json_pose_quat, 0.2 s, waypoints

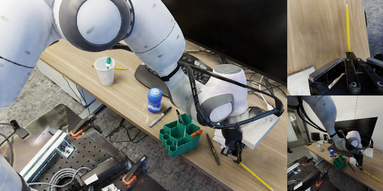R 584 -322 58, 0 -35 -94, -100 2 -1, 6. Camera 71 -407 817, 48 49 -73, 70 -71 -1
{"arm": {"position": [0.584, -0.322, 0.058], "rotation": [0.127, 0.687, -0.705, 0.127], "gripper": 0.006}}

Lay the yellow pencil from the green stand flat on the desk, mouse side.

{"arm": {"position": [0.586, -0.333, 0.036], "rotation": [0.144, 0.690, -0.696, 0.139], "gripper": 0.000}}
